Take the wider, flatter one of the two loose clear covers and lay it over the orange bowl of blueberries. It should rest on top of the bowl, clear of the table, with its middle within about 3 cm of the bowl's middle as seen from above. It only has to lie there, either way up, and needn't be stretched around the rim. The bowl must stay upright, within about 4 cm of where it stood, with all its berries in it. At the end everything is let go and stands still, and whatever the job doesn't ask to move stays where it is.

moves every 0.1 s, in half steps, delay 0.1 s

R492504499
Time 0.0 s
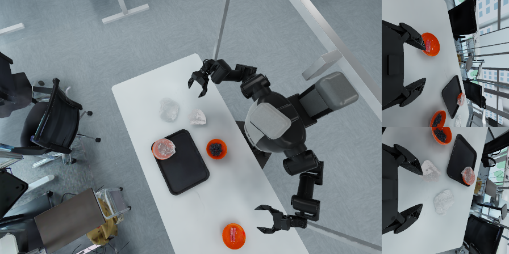C574 R502812398460583461431500572093e597789421 L593811194419558497496500600093e679792271

R483506500
R451520498501504498500
R423534498503506499500e435490520
R403548495503504497500e419494510
R396558498503506497500
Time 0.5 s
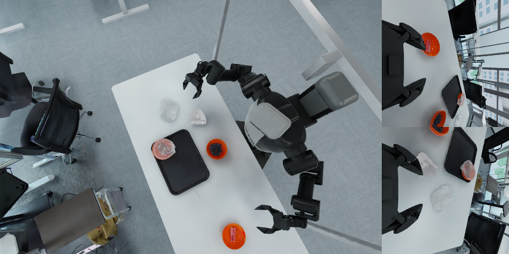C574 R488819398460584464434500575093e586789421 L593811194419558497496500600093e679792271

R393568495501506496500
R398572493501506496500
R412572494501506496500
R426572491501506498500
R449560493
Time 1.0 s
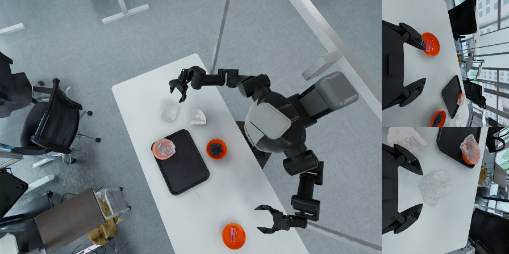C574 R463837398459586470438499579093e569791415 L593811194419558497496500600093e679792271

R466548493499504497500
R481526499
R491512495
R497504497
hold
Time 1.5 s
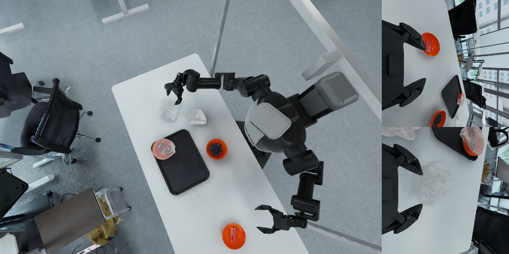C574 R459844398460586470440500580093e564792410 L593811194419558497496500600093e679792271

hold
hold
R493504497500498500493
R489506496500498500493
R478516491500500500483
R469524486500500500486
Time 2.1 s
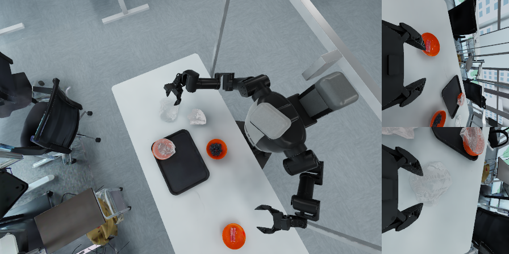C574 R456846397460586470439499579085e562792409 L593811194419558497496500600093e679792271

R474526484499498497476
R482526486499498497482
R490516494500500500474
R495508496500500500482
R498504499500500500460
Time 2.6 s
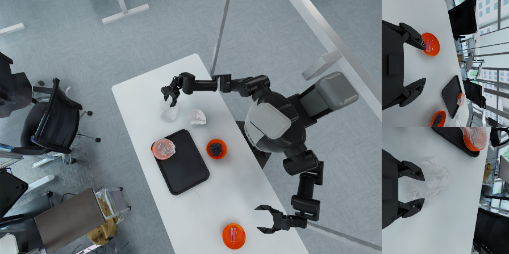C574 R452851394461587469439500579051e558792406 L593811194419558497496500600093e679792271

R498500499500500500460
R498500499500500500460
R500500500500500500476
R500500500500500500491
hold
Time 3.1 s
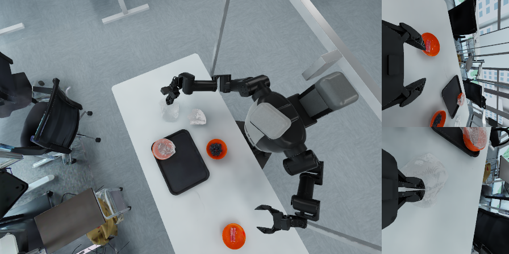C574 R452851394461587469439500579001e558792406 L593811194419558497496500600093e679792271

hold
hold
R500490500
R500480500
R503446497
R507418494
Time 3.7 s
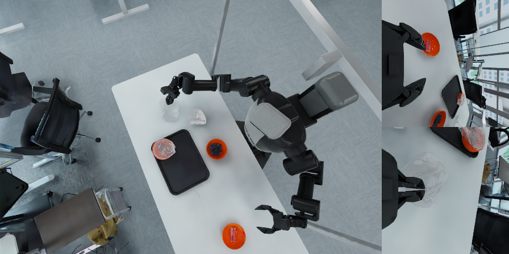C574 R453846394461587469439501579000e557791407 L593811194419558497496500600093e679792271

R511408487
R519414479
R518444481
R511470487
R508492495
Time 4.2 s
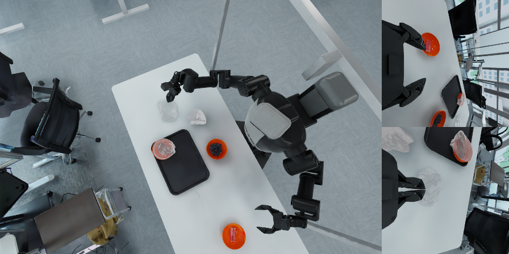C574 R456829390461587469439500579000e556787412 L593811194419558497496500600093e679792271

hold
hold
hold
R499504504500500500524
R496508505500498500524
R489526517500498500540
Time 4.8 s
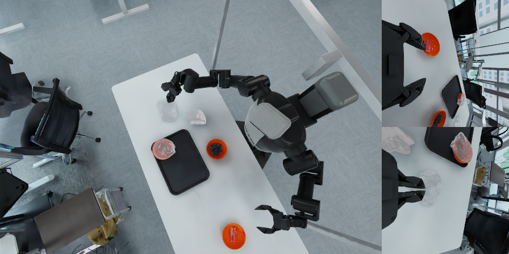C574 R456829390461587469438500578017e556788412 L593811194419558497496500600093e679792271

R483542528500496500540
R485554528498496499540
R488556525498498499540
R494548517498498499538
R496536511500498500526
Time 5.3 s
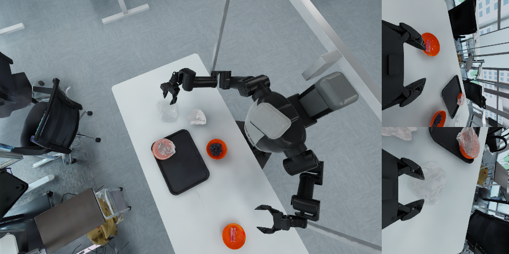C574 R453841396462586467434500575079e557789411 L593811194419558497496500600093e679792271

R497520507500500500513
R499510502
hold
hold
hold
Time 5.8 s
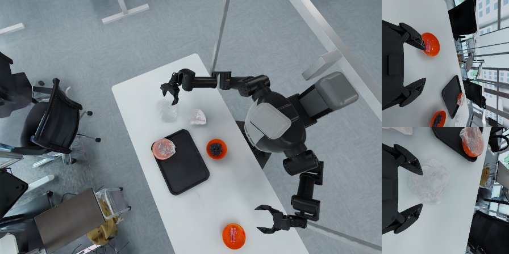C574 R453844397462587467434500575093e557789410 L593811194419558497496500600093e679792271

hold
R493504497500500500493
R489506496500500500493
R482518486500500500483
R474528479500500500486
R478530479500500500476
R484526485500500500482
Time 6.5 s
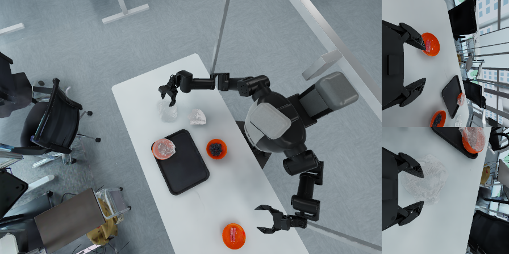C574 R448849394462586468435499576072e554789407 L593811194419558497496500600093e679792271

R493518491498500499475
R496510494498500499482
R499504497500500500460
R499500497500500500460
R501500498500500500460
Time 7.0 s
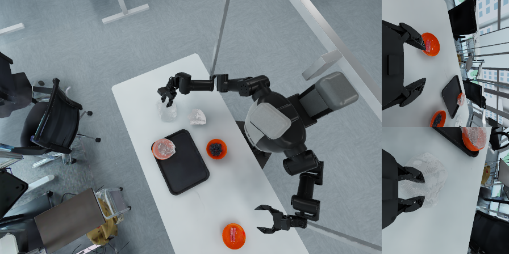C574 R447852393462586467435500576024e552790405 L593811194419558497496500600093e679792271

R500500500500500500476
R500500500500500500491
hold
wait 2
R500490500
R501480498
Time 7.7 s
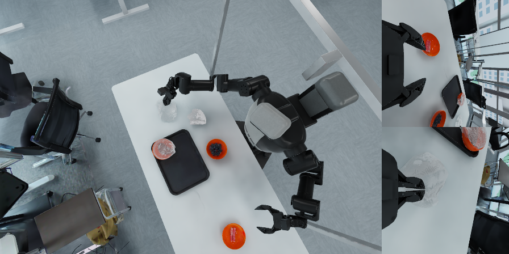C574 R447851393462586467435500576001e552789406 L593811194419558497496500600093e679792271

R504446495
R507418494
R511408487
R521414480
R518444481
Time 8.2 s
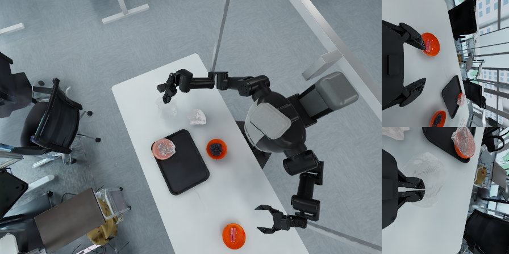C574 R450833390462586467435501576001e552787409 L593811194419558497496500600093e679792271

R511470489
R508492495
hold
hold
hold
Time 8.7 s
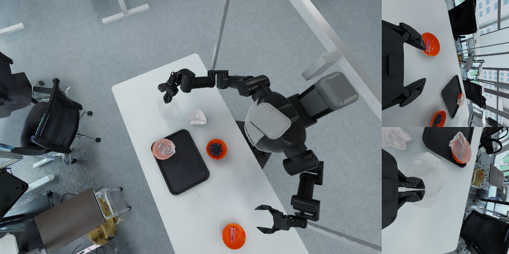C574 R451829388462586467435500576001e553786411 L593811194419558497496500600093e679792271

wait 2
R504498495500498500500
R511498489
R531496465500490500500
R550494442500484500500
R570494418500474500500
R582494403500466500500
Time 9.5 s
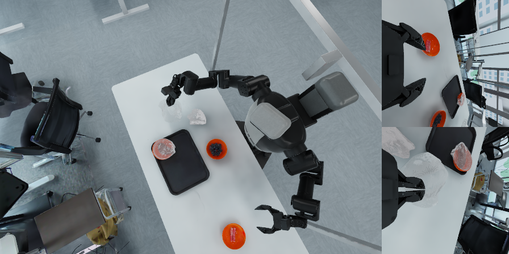C574 R461827377466586463426500568001e556787412 L593811194419558497496500600093e679792271

R589496397501460498500
R589498397501456498500
R588498399502454501500
R590498400500452500500
R594500401500448500500
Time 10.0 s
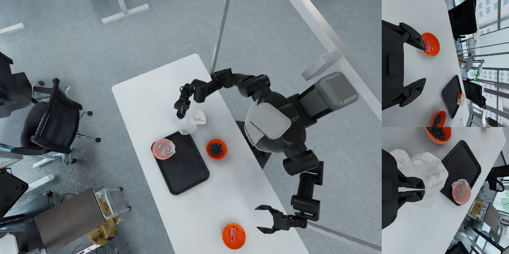C574 R484826351483586453406500534001e561788415 L593811194419558497496500600093e679792271

R594500406500448500500
R598502407500450500500
R598502407500450500500
R600504408500452500500e471488497
R599504410500454500500e465488491
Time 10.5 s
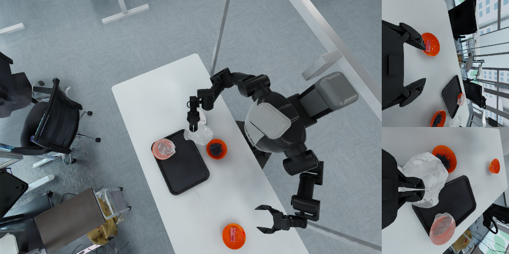C574 R509827327506586450401501489001e560788414 L593811194419558497496500600093e679792271

R596506417500460500500
R593510420498464499500
R582516427498470499500
R572522436500476500500
R554526450500486500500e489508474
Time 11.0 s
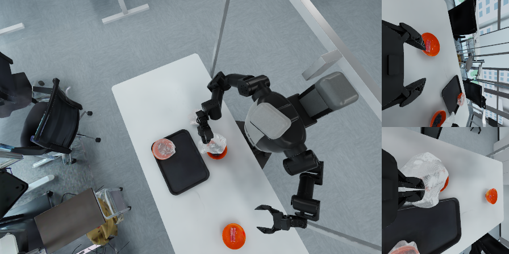C574 R531831308521587454408501461001e555789408 L593811194419558497496500600093e679792271

R540530462500494500500e496508481
R521526478
R514522486
R502514494
R503508497
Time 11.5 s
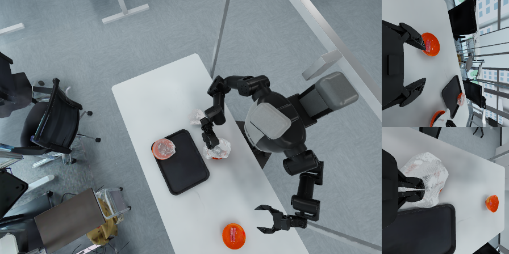C574 R537837303522587455409501458001e554791404 L593811194419558497496500600093e679792271

R499504497
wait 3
R499500497499500502514
R500500500500500500514
R500500500500500500510
hold
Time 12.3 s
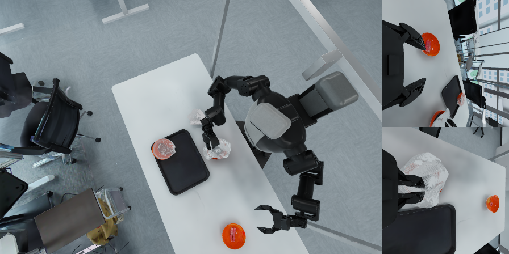C574 R537837302521587455409501458013e555791404 L593811194419558497496500600093e679792271

hold
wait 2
R500494500498500499510
R499490502498500499510
R495470509496500499525
R492454514494500498521
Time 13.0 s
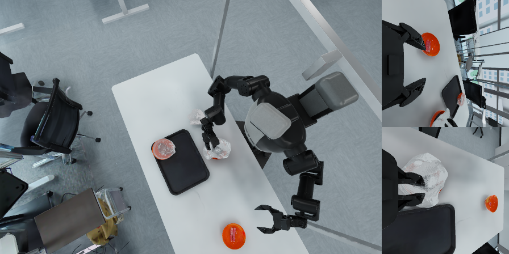C574 R537834303523586454409501458026e555791405 L593811194419558497496500600093e679792271

R485444522492500499536
R485442528491500496527
R481448531491502496535
R481456531493502497524
R487472523496500499518
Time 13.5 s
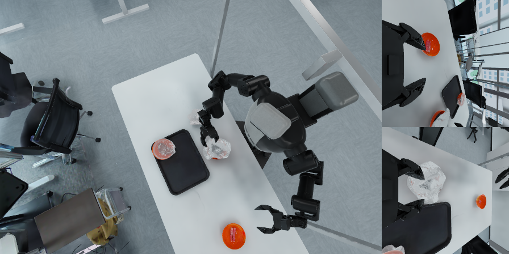C574 R534821309526581447409501458075e556788411 L593811194419558497496500600093e679792271

R491486513497500501509e493484519
R498494506e492486514
R496498505
hold
hold
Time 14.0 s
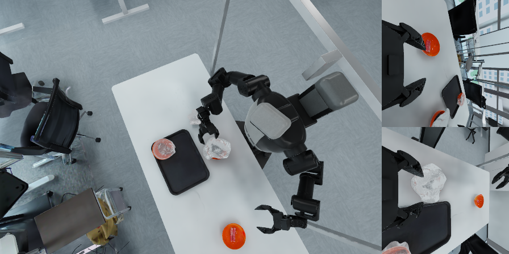C574 R533820311525581447409501458083e556786414 L593811194419558497496500600093e679792271

hold
hold
hold
hold
hold
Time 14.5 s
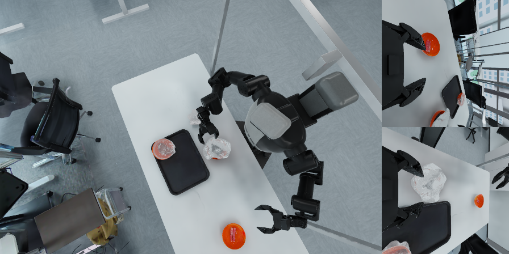C574 R533820311525581447409500458083e556786414 L593811194419558497496500600093e679792271

hold
hold
hold
hold
hold
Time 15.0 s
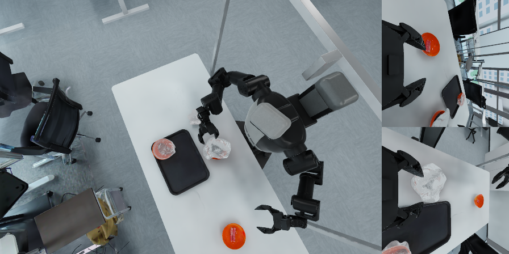C574 R533820311525581447409500458083e556786414 L593811194419558497496500600093e679792271

done
